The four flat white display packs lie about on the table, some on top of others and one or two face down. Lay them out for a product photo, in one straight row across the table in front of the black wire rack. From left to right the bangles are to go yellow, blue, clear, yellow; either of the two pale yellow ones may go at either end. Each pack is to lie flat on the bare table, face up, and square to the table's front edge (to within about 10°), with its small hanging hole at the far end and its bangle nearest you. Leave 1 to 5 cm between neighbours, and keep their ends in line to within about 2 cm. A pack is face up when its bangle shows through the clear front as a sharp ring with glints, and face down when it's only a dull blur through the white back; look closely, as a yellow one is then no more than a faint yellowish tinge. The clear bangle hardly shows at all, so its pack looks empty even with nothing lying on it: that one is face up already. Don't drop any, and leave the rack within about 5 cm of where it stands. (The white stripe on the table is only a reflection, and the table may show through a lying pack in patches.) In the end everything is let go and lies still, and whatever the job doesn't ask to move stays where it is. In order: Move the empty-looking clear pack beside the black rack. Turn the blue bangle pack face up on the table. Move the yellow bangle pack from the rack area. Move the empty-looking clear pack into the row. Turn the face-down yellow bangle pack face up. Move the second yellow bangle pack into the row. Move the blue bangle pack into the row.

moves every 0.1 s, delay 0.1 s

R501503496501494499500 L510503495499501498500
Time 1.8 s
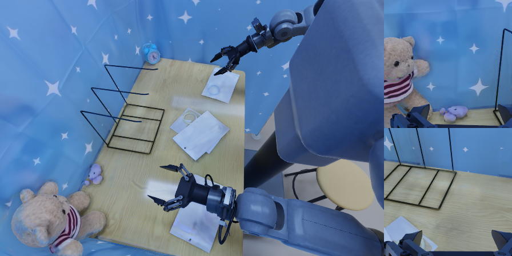C560 R520641406420558487487504599090e670574400 L468636282408524530531500595090e622619234

R501506491501488498500 L519507491499502496500
R503512486503476495500 L538513482497503492500
R504516480505467493500 L552517475496505489500e536445468
R503520478508462493500 L560521471495506488500e538433467
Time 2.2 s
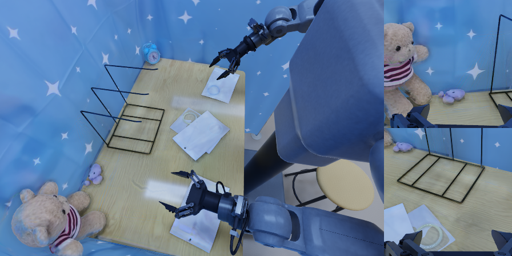C560 R521644400428562468462504593090e663570412 L479640276412533533535499594090e630608229

R503521473509460493500 L562523470494506488500
R504526468510461492500 L563527469494505487500
R503530464512461492500 L562528469494505488500
R505537455514466492500 L562530469494505488500
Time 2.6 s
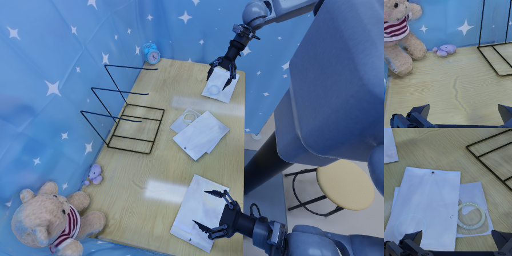C560 R524654389460574446420500560090e639563438 L505650265422550537543499590090e644581221

R506543450516471493500 L562535468493505487500
R511546446515480493500 L559535469493504488500
R512547447515488493500 L557533470494504488500
R517538458512492494500 L543525478496503491500
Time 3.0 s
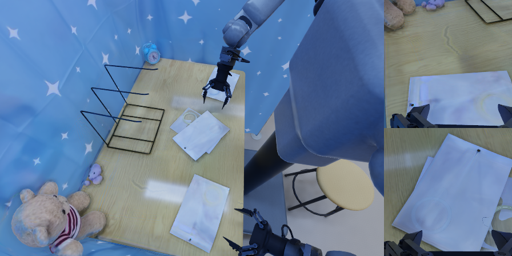C560 R523671371481588455406498534090e598553454 L530663253434565538549499587090e649561220

R517527468508494496500 L528518484496502494500
R510514483503497497500 L513509493498501497500
R506505492500497498500 L505503497
hold
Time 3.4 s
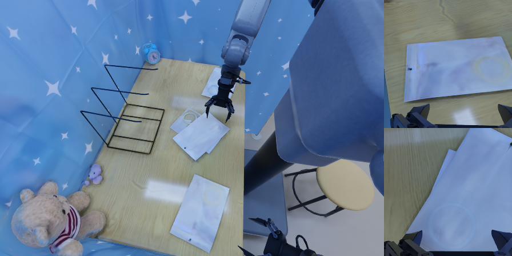C560 R527680361488592463404499529090e569551453 L539669248440571536551499586090e650555219

hold
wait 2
R499507496
R498515492498500500500
R500524490497500499500
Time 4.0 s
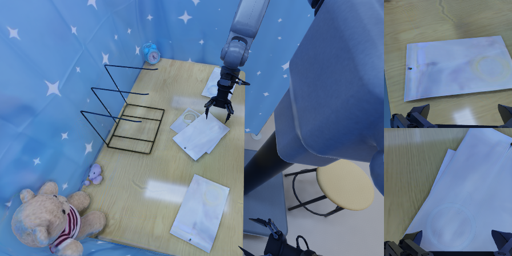C560 R526682360488592462404499528090e566552452 L540669248440572537551499586090e650555219

R501529491498500499500
R503523494
R503516498
R501509500
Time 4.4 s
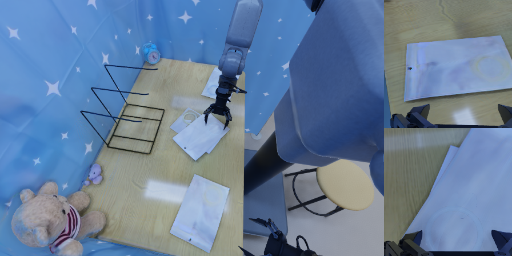C560 R526691357489591460404500528090e559557449 L540669248440572537551499586090e650555219

R500505500
R501503501
R501503502
R501502502
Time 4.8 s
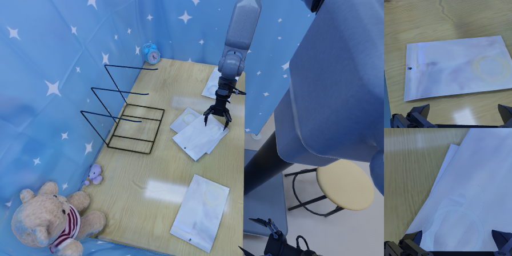C560 R526692357489591459404500528090e558558449 L540669248440572537551499586090e650555219

R501502502
R501502502
R501502502
R501502502
R501502502
R501502502
R501502502
R501502502
R501502502
R501502502
R501501502
R501500502
R501500502500501500478
R501500502500501500478
R502502502501500499484
R501502504501500500493
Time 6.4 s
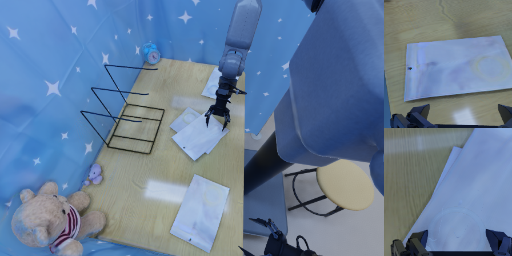C560 R526691356488590459404501528076e558558449 L540669248440572537551499586090e650555219

R501502504501500500494
R501502504501501500494
R501502504501501500504
R501495504
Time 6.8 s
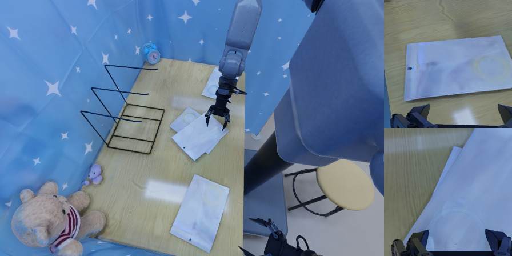C560 R526691356488590459404500528075e559557449 L540669248440572537551499586090e650555219

R501488504
R500477502
R499470501
R497480500e509488503
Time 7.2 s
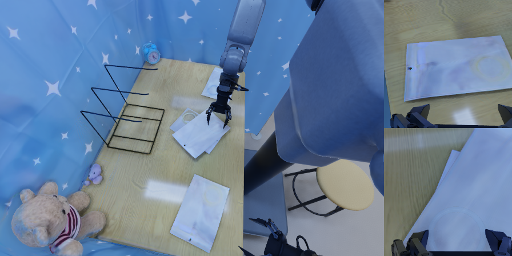C560 R527685357489591460404501528075e562555450 L540669248440572537551499586090e650555219

R497493500e500494500
hold
hold
hold
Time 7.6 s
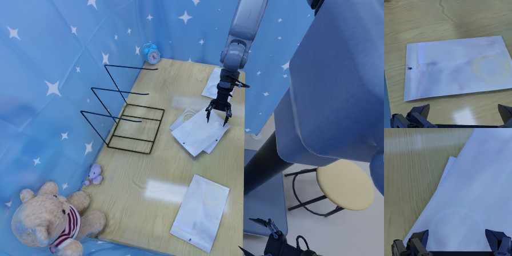C560 R526682358488591460404500529075e564552451 L540669248440572537551499586090e650555219

R494499493500499499500
R487499487
R472500475500497501500
R464501465499496501500
R456502456499495501500
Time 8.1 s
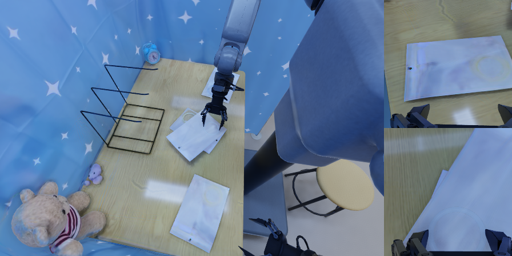C560 R519682350489591459404501527075e553553446 L540669248440572537551499586090e650555219

R453503452499494501500e439504459
R453505450499494501500e441504455
R453506452499494501500
R460511458499495501500
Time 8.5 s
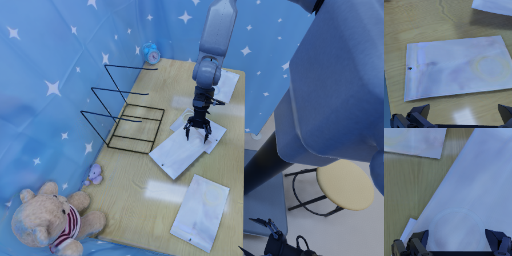C560 R500683332492590457402501521075e532556432 L540669248440572537551499586090e650555219

R468516466500496500500
R483520479
R491519488
R499515496
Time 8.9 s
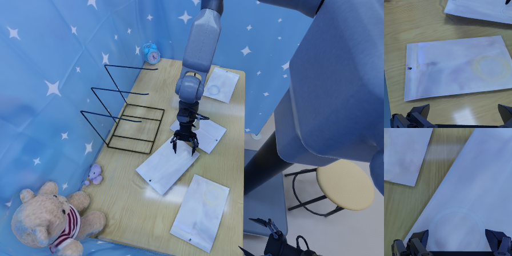C560 R489689321493590456401501517075e521560420 L540669248440572537551499586090e650555219

R501510499
R501505500500500500515e497498496
R501503501500500500515e497497497
R501503503501499500510
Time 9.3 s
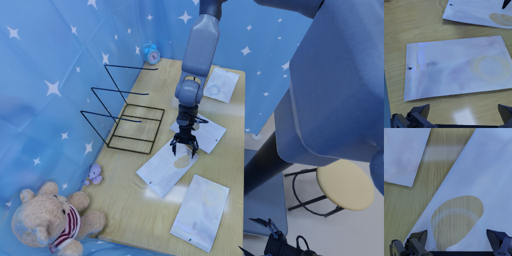C560 R489692320493589455401501517082e519562417 L540669248440572537551499586090e650555219

R500502502
R499501502
R499501502
R499501502
R499501502
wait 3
R500493501
R500485501
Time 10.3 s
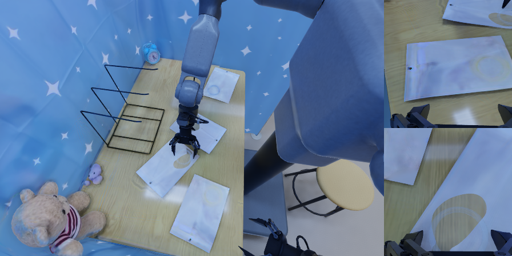C560 R489693320494589456401501516088e519562417 L540669248440572537551499586090e650555219

R502474506498503500460
R504467512497505501460
R507472532495511502460
R512479547493516502460
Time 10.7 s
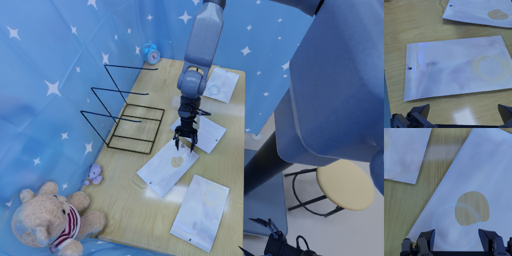C560 R490684326490589455402500521053e526556425 L540669248440572537551499586090e650555219

R518490563493518500460
R518493568494519501467
R517495572496517501483
R519496570496514500500
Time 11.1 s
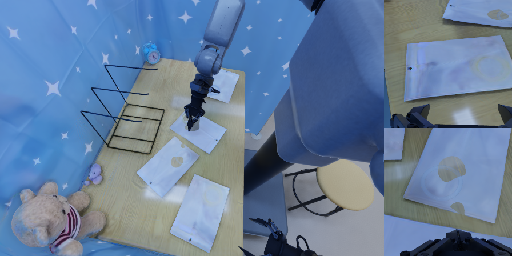C560 R496680350477585452410500543001e549553444 L540669248440572537551499586090e650555219

R516496570499511500500
R515497570501508500500
R514497569503503499500
R513499571504500498500
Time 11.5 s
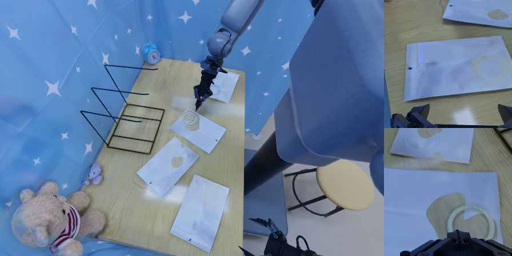C560 R503680375473585454415501552000e574551454 L540669248440572537551499586090e650555219

R511499571507496497500
R511500571509493496500
R509500570511489496500
R510501569513486496500
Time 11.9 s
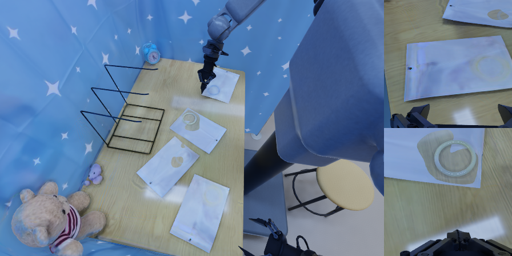C560 R512681408484592463410501543000e592551455 L540669248440572537551499586090e650555219

R510502564513484497500
R510502560513483497500
R507502544510488497500
R503500527506492499500
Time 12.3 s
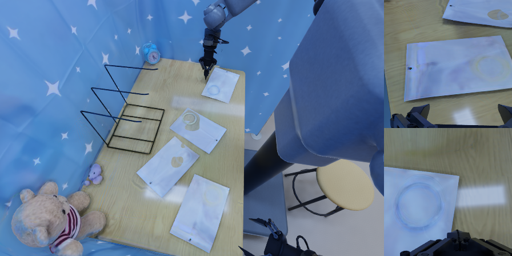C560 R517683435496598480402501521000e593551455 L540669248440572537551499586090e650555219

R501499511503495500500
hold
R499499497
R499499497
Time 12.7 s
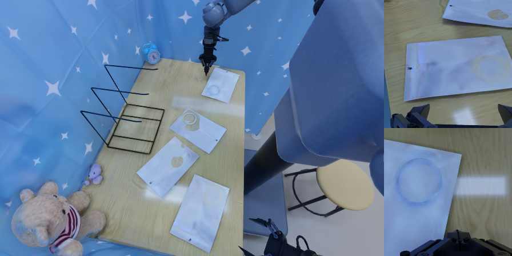C560 R518683440498599484401501516000e593550455 L540669248440572537551499586090e650555219

R499499497
R499499497
R499499498
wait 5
R498507498
R497515496
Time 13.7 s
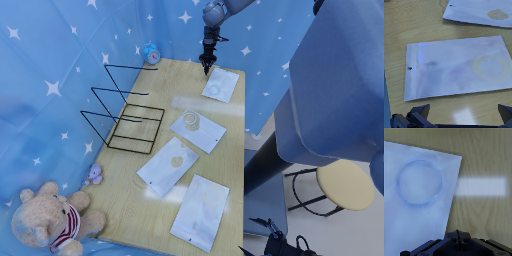C560 R517683439497599484401500516000e592550455 L540669248440572537551499586090e650555219

R500524496
R502529496
R504524498
R505516500
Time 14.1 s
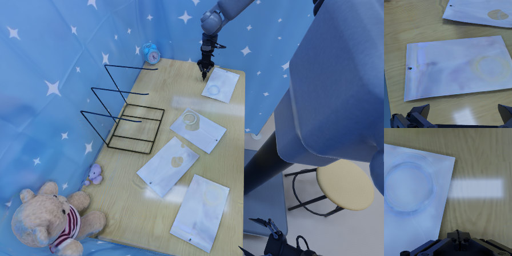C560 R515691437497599483401499516000e583549455 L540669248440572537551499586090e650555219

R504510501
R503507501
R500500500
R500500500500500500500
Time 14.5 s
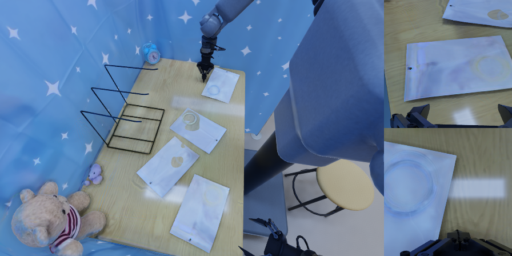C560 R515692437497598483401500516000e580549455 L540669248440572537551499586090e650555219

R500500501
R502498501
hold
R503500502
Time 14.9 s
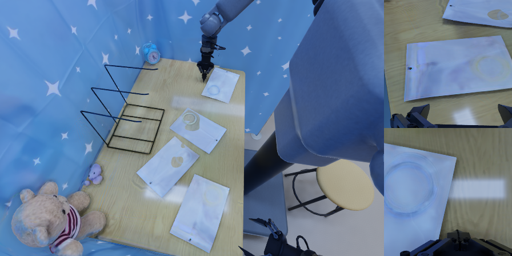C560 R515692437497598483401500516000e582549455 L540669248440572537551499586090e650555219

R506501502
R511501500
R515501498501500499500
R521501494
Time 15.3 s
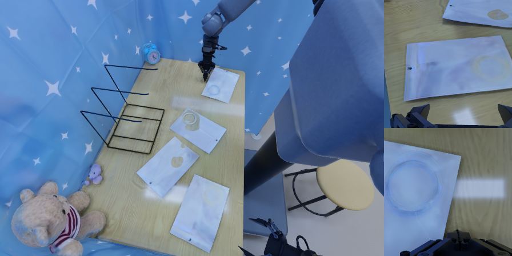C560 R517692437497599483401499516000e584550455 L540669248440572537551499586090e650555219

R524501491
R528501489
R529501488499500499500
R529501487
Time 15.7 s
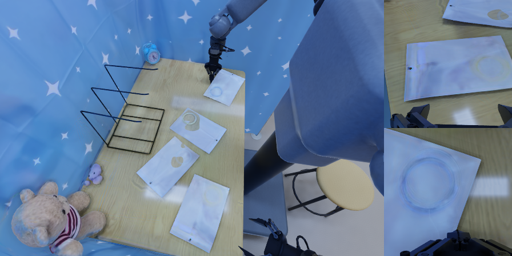C560 R527692434498599484401500515000e595552455 L540669248440572537551499586090e650555219

R529501488
R529501488500500500500
R527500488
R513492493
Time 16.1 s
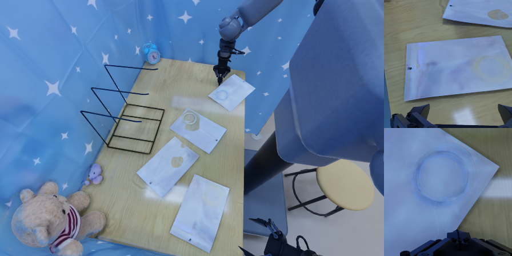C560 R537692430499599484401501514000e607555454 L540669248440572537551499586090e650555219

R503485498
R494479503
R492477503
R494486502
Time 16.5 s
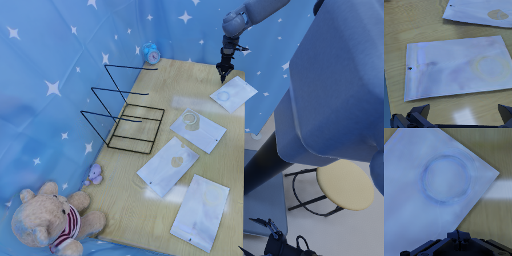C560 R540685428499599484401502514000e616558451 L540669248440572537551499586090e650555219

R497496501
hold
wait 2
R504498496499504503528
R508495491497508506528
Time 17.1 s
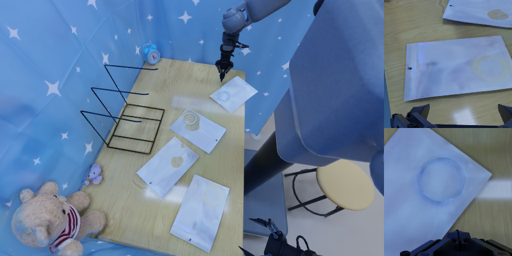C560 R539683428497599484401500515003e621559449 L540669248440572537551499586090e650555219

R518490481497516512521
R524487475499523517506
R537488467504524520500
R543490467510523522500
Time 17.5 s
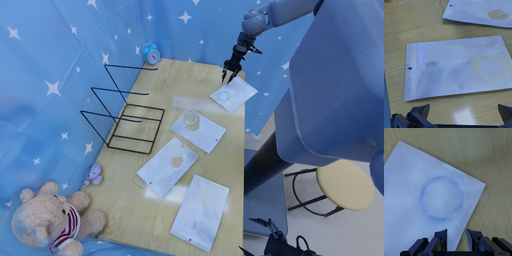C560 R544678422473595488410479537027e646562433 L540669248440572537551499586090e650555219

R555497464514518522500
R562504468518513521500e556468394
R568512472519508522500e536478405
R569518481519505524500
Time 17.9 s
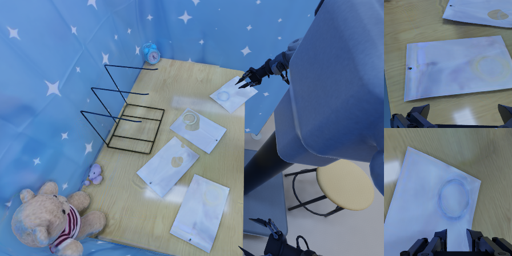C560 R560674413439576520434436540027e673555397 L540669248440572537551499586090e650555219

R568522488519501523500
R564523491518499523500
R547521494512499517500e497541490
R530519498507500510500e495534505
